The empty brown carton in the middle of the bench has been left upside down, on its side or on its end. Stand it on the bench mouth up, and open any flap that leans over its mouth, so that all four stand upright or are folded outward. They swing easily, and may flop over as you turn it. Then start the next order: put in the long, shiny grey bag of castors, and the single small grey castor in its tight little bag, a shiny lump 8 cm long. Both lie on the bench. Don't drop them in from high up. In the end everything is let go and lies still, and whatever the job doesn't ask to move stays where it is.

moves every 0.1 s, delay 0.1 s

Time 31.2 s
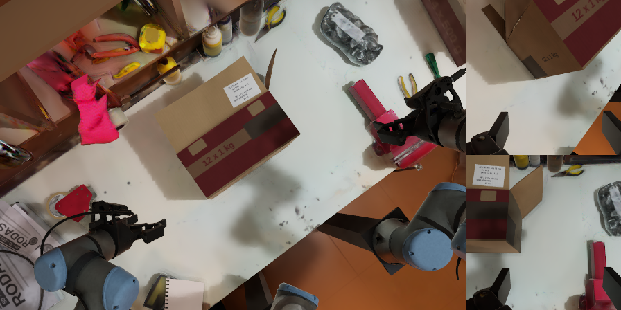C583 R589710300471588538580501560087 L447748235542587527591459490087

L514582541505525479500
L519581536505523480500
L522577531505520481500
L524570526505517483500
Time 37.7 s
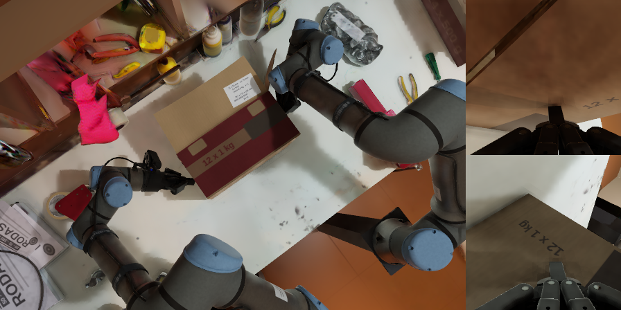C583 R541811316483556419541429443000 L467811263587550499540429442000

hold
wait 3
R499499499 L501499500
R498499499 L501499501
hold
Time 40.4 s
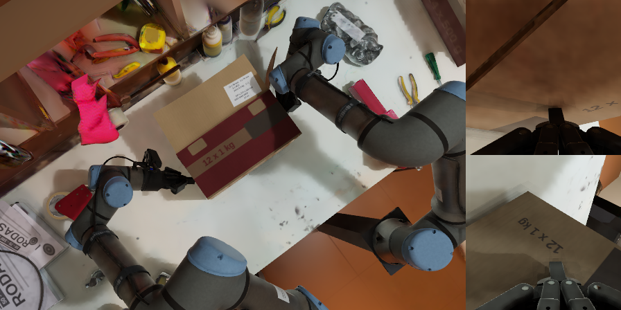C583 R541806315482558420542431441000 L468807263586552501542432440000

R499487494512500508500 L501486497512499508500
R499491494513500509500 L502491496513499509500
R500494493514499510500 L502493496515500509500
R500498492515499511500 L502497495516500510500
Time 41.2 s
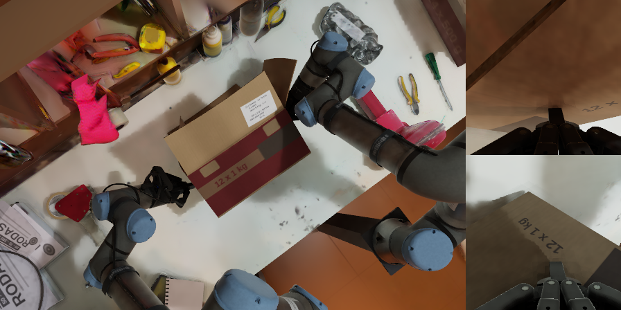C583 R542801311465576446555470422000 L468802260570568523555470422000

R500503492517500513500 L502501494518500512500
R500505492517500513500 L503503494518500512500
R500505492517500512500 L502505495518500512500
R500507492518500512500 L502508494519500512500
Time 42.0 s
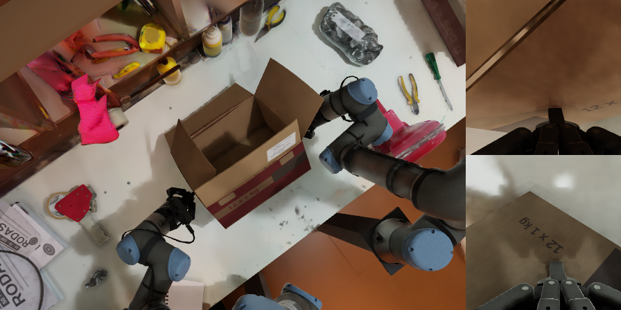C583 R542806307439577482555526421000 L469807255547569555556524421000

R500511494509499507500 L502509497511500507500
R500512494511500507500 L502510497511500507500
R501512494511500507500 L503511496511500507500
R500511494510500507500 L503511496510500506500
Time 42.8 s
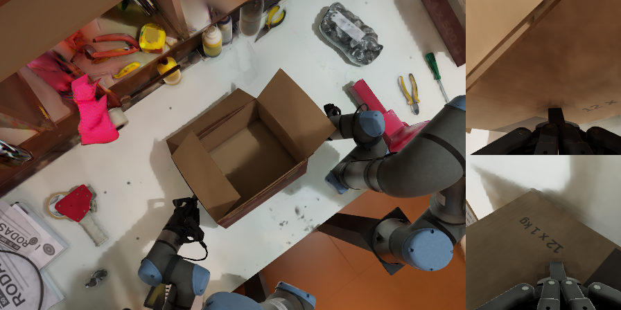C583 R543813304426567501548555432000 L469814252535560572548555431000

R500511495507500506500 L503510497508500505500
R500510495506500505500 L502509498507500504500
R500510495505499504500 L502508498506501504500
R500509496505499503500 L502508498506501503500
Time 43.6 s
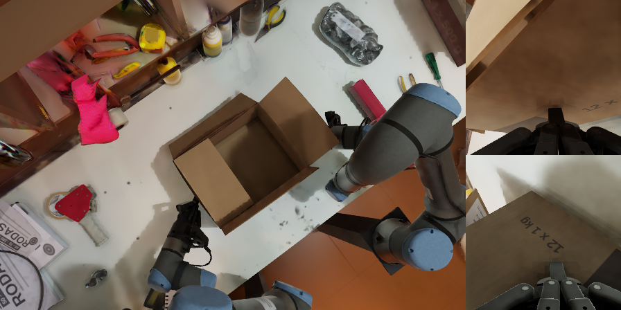C583 R543819302420559510542568440000 L469819251530552580542568440000

R500506498501499501500 L502505500
R499506498 L502504500502500501500
R499505498501499501500 L502504500
R499505498 L502504499
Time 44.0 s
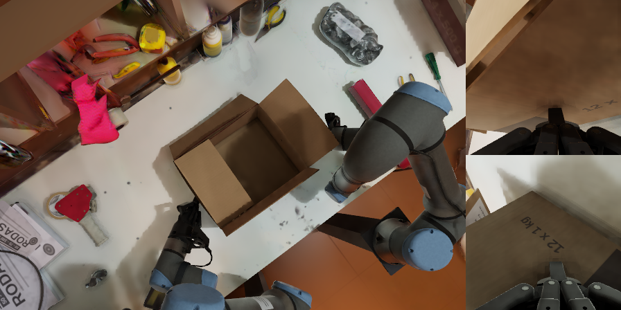C583 R543821302419557511541570441000 L469821251529551581541570441000

R500504498 L502504499501500500500
R499503499 L502503500
R500503499 L501503500
R500503499 L501502500
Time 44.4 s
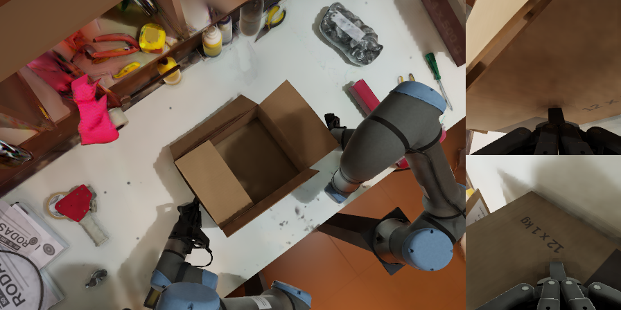C583 R543822302419557511541570442000 L469822251529550581540571442000

R501503499 L501502499
L500501499
R502501501 L499501498
R502501501 L498501498
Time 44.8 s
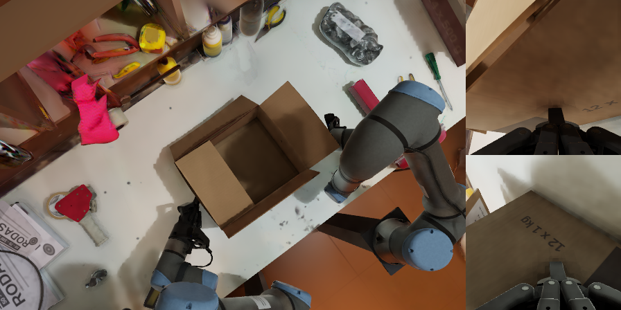C583 R543822302419557511541570442000 L470823250529550581541571442000

R503501502 L497500498
R502501502 L497500499
R503501502 L497500498
R503501502 L497500498
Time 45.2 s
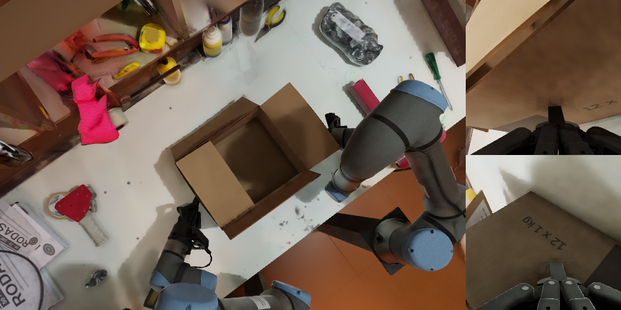C583 R544822302419557511541570442000 L469823250529550581541570442000

R503501502 L498500498
R502501501
hold
hold
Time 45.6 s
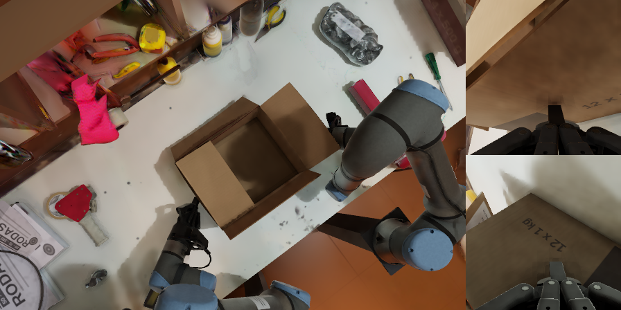C583 R545822303419557511541570442000 L468823249529550581541570442000

hold
R509494506497502499500 L491493494
R517487512494503497500 L482486488
R524481516491504496500 L475481484
R524481516490504496500 L476481484
R532475521487506494500 L469474478494497496500
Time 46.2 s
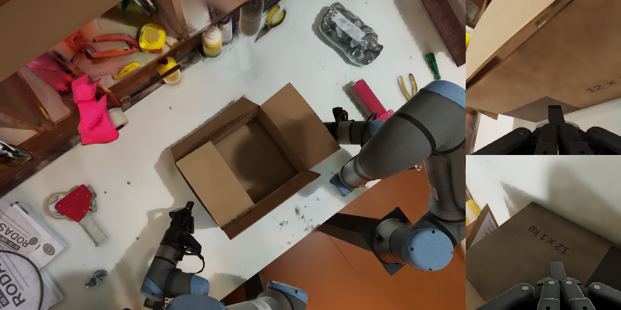C583 R550818307421561509541564435000 L462818245529550581541570442000

R539468526483507492500 L462467473488493491500
R543461530481508491500 L457462469484491487500
R542460529481508492500 L458462470484490487500
R535456522481508492500 L466457474484491487540
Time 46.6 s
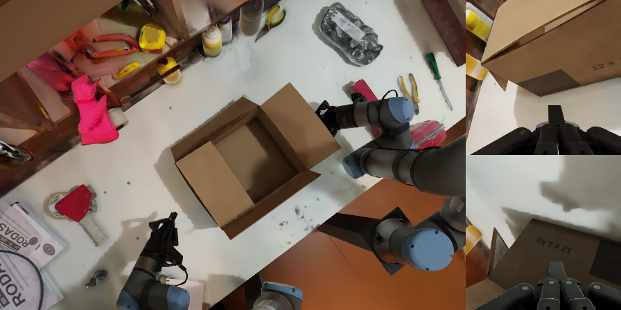C583 R564807316428569502540544420000 L449806236529558576553556437000

R529450516481508491500 L475451478483490488540
R519443506481508491500 L488444484483491487540
R514439501482508491500 L495439487483491488540
R510437497481508491500 L499436490484491487540
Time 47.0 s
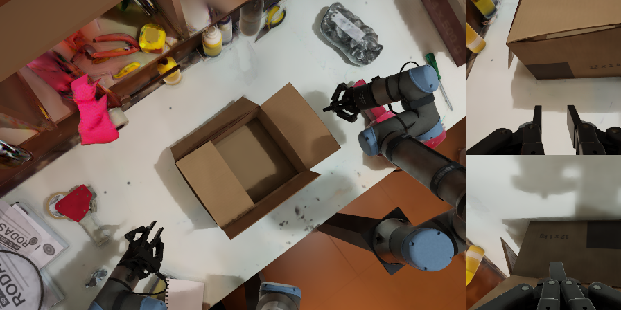C583 R574788321436576491535519408000 L441788228531569566568533434032

R510436498481508491500 L500436490484491488540
R510436498481508491500 L500437490484490487536
R510436497481508491500 L500437490484491487523
R507460498488505494500 L500460494490494492510
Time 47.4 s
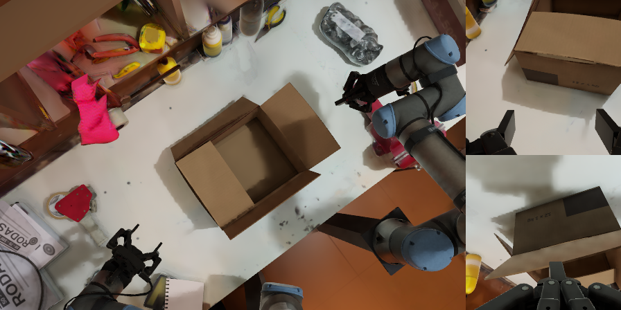C583 R577765320443579478527492404000 L441765224535576555579508439082

R503482500495503498500 L500482498496498497500
hold
hold
hold
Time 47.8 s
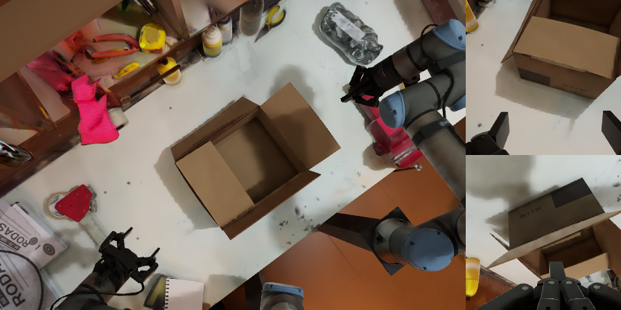C583 R578758319445579474523484404000 L441758223537577552581500442087

hold
L505501504499498501482
L509503507498496503482
L513504510497494504483
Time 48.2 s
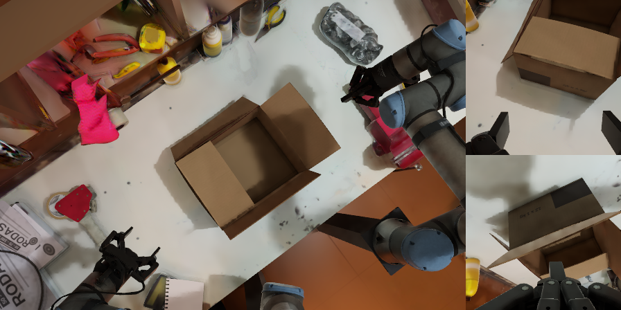C583 R579758319445579474523484404000 L442758223536578552582500443079

L512504510497494504500
L512504510497494503500
L512504510497494503500
L509502506498497502500
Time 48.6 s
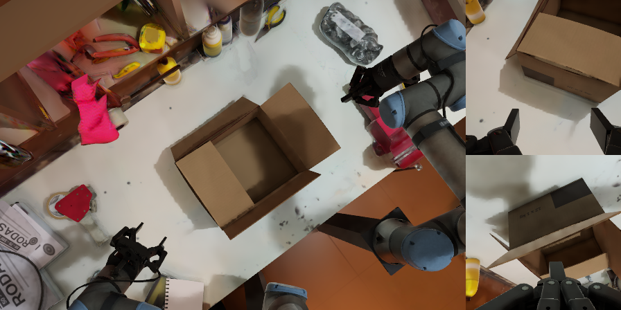C583 R579758319445579474522484404000 L445759227529581551585502448069

L509502506498497502483
L509503507498496503483
L512504510497494504483
L512504509497494504500
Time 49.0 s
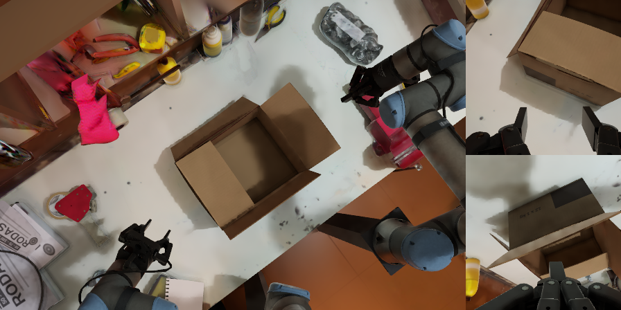C583 R579758319445579474522484404000 L449760230523583550588504453054

L513504509497494503500
L513504509497494503500
L508503506498496502500
L508502506498497503482
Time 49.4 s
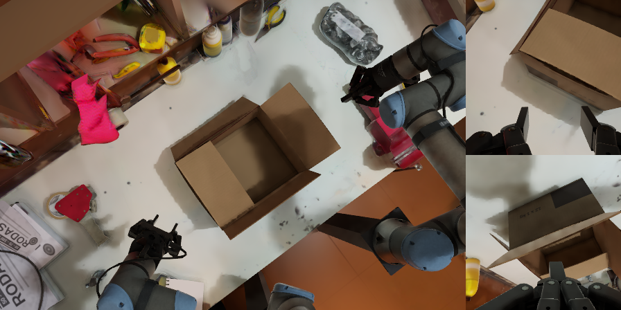C583 R579758319445579474522484404000 L454761233516586549591506459052

L509503507498496503482
L513504510497495504483
L512504509497494503500
L512504509497494503500
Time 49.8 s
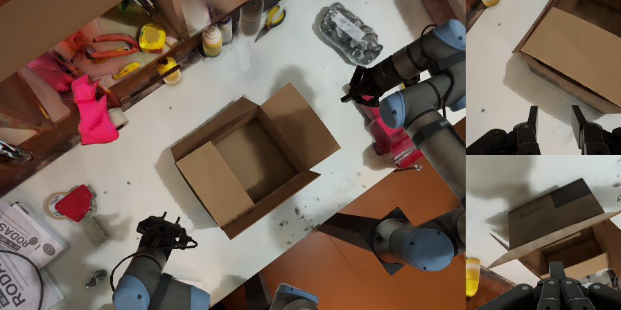C583 R579758319445579474522484404000 L457762236510588547593509464034

L513504509497494503500
L509503506498496503500
L508502506498496503482
L509503507498496503482
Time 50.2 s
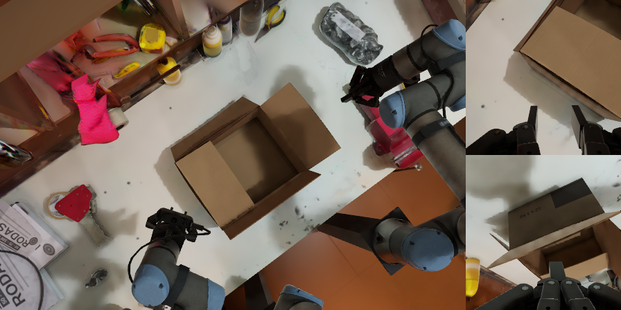C583 R579758319445579474522484404000 L461763239503589545595512470035

L513504510497495503482
L513504509497495503500
L512504509497494504500
L512504509497494504500
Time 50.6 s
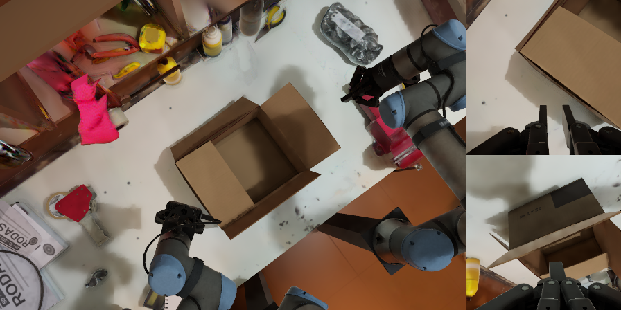C583 R579758319445579474522484404000 L465764243497591542596514475016

L508503506498496503500
L508503506498496502483
L509504507498496502483
L513504510497494503483
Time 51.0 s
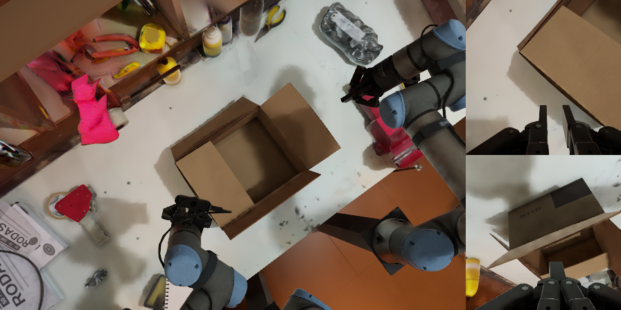C583 R579758319445579474522484404000 L468765245491592539596518480009

L512504509497494504500
L512504509497494504500
L512505509497495503500
L508503506498496502500
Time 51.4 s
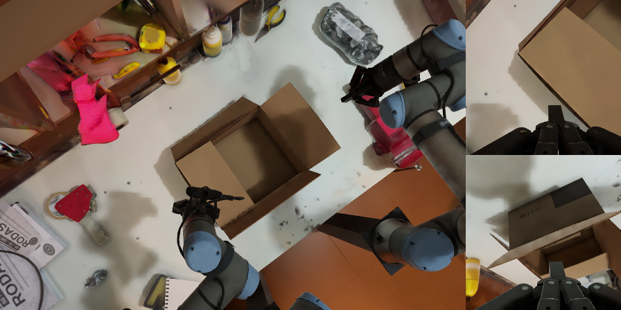C583 R579758319445579474522484404000 L473766249484592535597522486000

L507502506498496502500
L508502507498495503500
L512504510497495504500
L512503510497495504500
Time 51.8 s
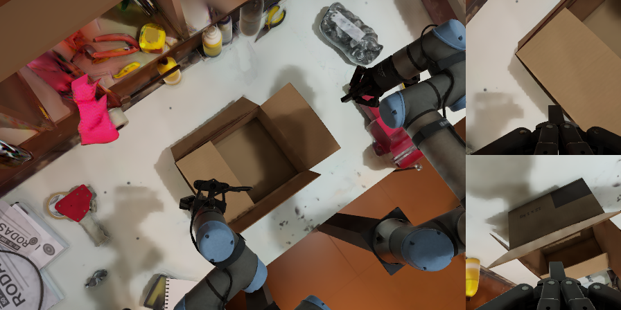C583 R579758319445579474522484404000 L476767251481593532597523490000

L512503510497495504500
L512503510497494504500
L508503506498496502500
L507502506499496502500
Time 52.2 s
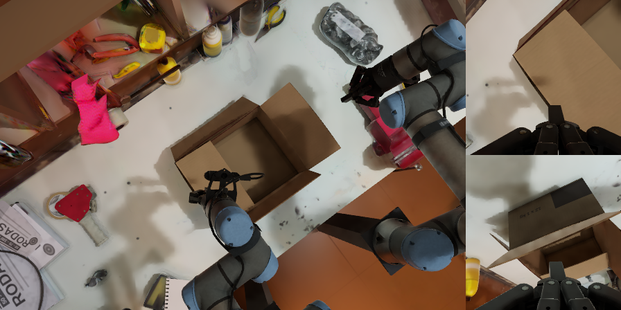C583 R579758319445579474522484404000 L481768255473593526596529496000

L508503507498496502500
L512503510497494504500
L512504510497494504500
L512503509497494504500
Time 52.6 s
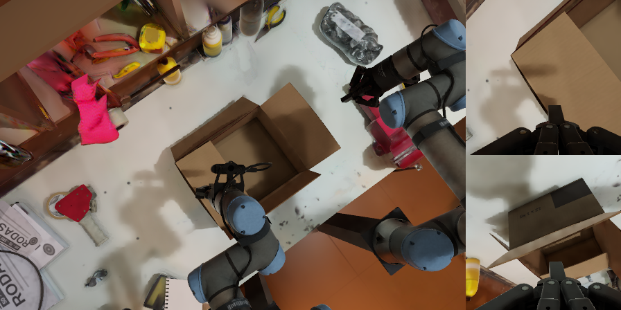C583 R579758319445579474522484404000 L484769258469592522595532501000

L512504510497494504500
L508502506498496502500
L508503506498496502500
L508502507498496503500
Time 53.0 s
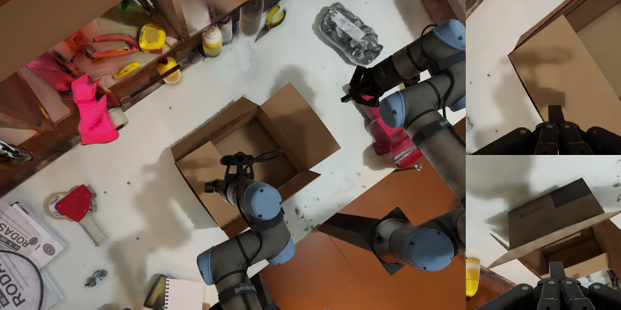C583 R579758319445579474522484404000 L488770261464592517593536506000

L512503510497495504500
L512504509497494504500
L512504509497494504500
L512504510497494504500
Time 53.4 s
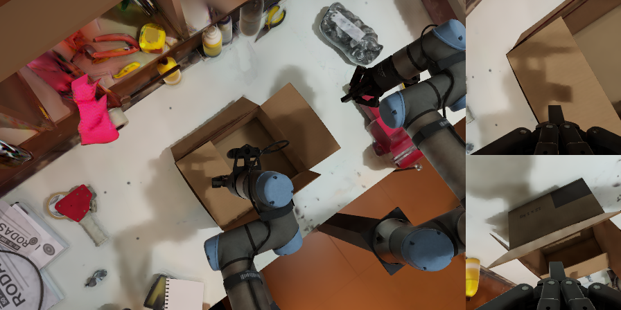C583 R579758319445579474522484404000 L492771264459590512591540511000

L508502506498497502500
L508503506498496502500
L509503506498496503500
L512504510498494504500
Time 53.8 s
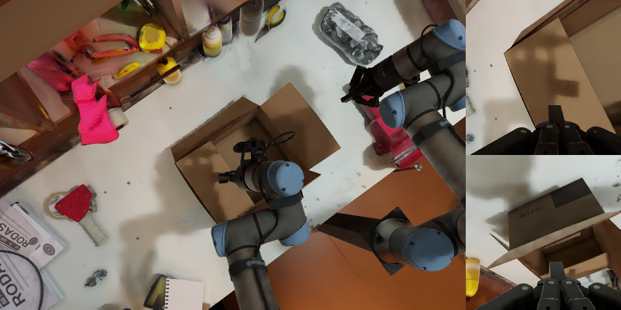C583 R579758319445579474522484404000 L495772266455589507589543514000

L512503509497494504500
L512504510497494504500
L512504510497494504500
L512505509497494504500
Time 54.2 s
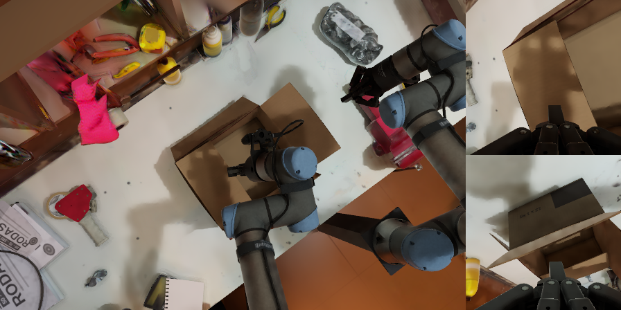C583 R579758319445579474522484404000 L500773270451587500585548519000

L511505509497494504500
L511506509497494504500
L511507509497494504500
L512507509497494504500
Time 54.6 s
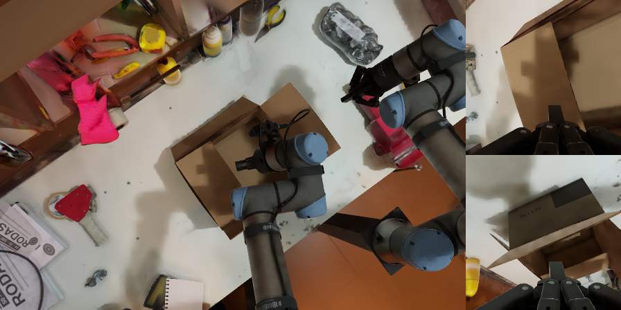C583 R579758319445579474522484404000 L504775273447584493581553524000

L509505507497495503500
L508507506497494504500
L507510505496493505500
L508513506496492506500
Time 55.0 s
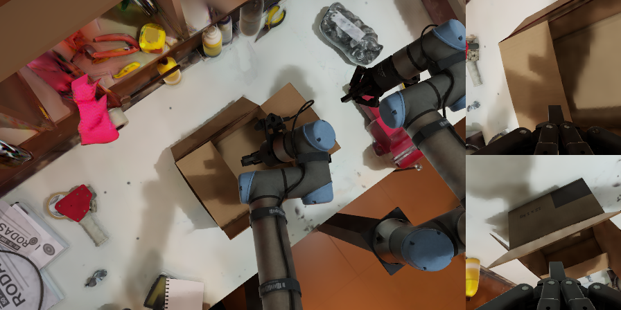C583 R579758319445579474522484404000 L508777276444581486577558527000

L507513507496492505500
L505509504497494503500
L502510502497494504500
L500512500497494504500
